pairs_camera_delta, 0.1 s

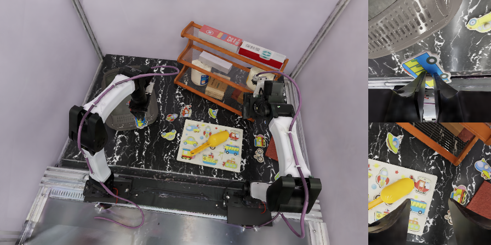R 281 -44 894, -7 -19 98, 100 -6 6, 53. L -194 -26 947, -3 43 90, 97 21 -7, 12. Camera 975, 1 -48 -88

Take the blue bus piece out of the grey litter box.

R: position x=+0 y=+0 z=+0 rotation rx=+0.0 ry=+0.0 rz=+0.0 grip=-1 | L: position x=+27 y=+37 z=-12 rotation rx=-0.1 ry=+16.2 rz=+26.2 grip=-12
